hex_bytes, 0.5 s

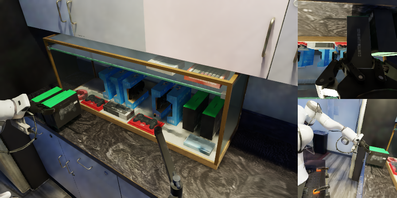R -544 638 916, 47 50 72, -83 -1 55, 63. Camera 793, -3 56 83, 100 6 0

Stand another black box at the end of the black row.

84080B81880180580FBB1
